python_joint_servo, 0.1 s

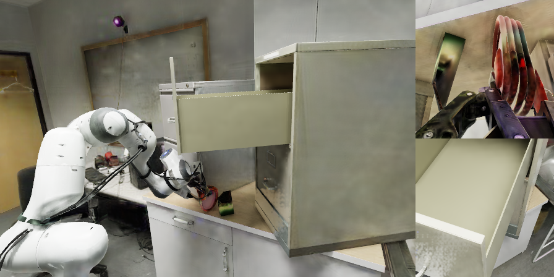R joints 34 26 -34 -122 -32 181 55, 702 42 108, 60 -15 -79, 25 97 0, 34. Camera -170 -598 659, 80 55 -23, 56 -83 -5
arm.servo_j([0.588, 0.457, -0.588, -2.134, -0.565, 3.152, 0.955])
arm.gripper.move(0.034)

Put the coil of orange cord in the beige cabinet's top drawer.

arm.servo_j([0.571, 0.470, -0.573, -2.125, -0.555, 3.160, 0.939])
arm.gripper.move(0.000)
